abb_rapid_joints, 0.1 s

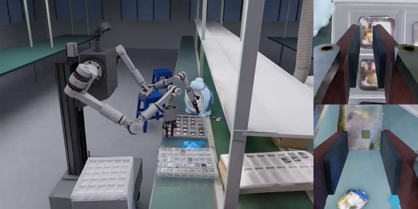R joints 146 -94 -122 -73 29 122 -81, 469 -95 41, -2 0 -100, 87 49 -1, 28. L joints -121 -85 122 -94 -7 97 -33, 667 294 62, 40 1 -92, 1 -100 0, 11. Camera 559 -1774 866, -10 93 -34, 99 10 0
T_ROB_R: MoveAbsJ [145.7,-93.6,-122.3,-72.8,29.4,121.7,-80.5], vmax, fine, tool0;
T_ROB_R: g_MoveTo 28.1;
T_ROB_L: MoveAbsJ [-120.6,-85.5,122.3,-93.6,-7.1,97.1,-33.3], vmax, fine, tool0;
T_ROB_L: g_MoveTo 11.1;

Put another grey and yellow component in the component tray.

T_ROB_R: MoveAbsJ [147.3,-90.2,-118.4,-76.1,30.1,126.4,-78.3], vmax, fine, tool0;
T_ROB_R: g_MoveTo 17.6;
T_ROB_L: MoveAbsJ [-117.6,-88.3,126.8,-101.4,-3.5,103.5,-37.6], vmax, fine, tool0;
T_ROB_L: g_MoveTo 10.2;
